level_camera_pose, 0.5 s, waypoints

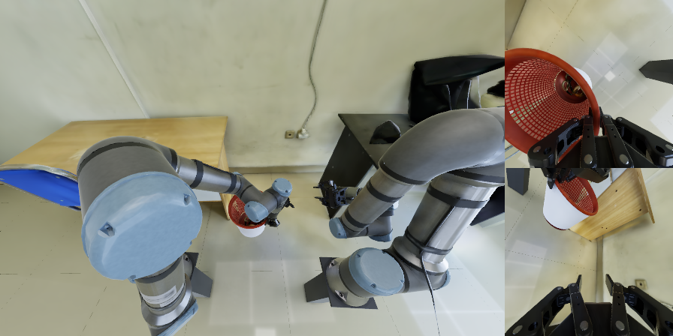R 328 684 475, -51 64 57, -8 -69 72, 53. L 47 764 348, -18 98 0, 67 12 -73, 15. Camera 548, -2 72 70, 100 3 0
R582671369449564557492431572053 L512691337482598500567512427015

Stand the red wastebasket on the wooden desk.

R582671369449565556492431572053 L514642338482598500567512427000
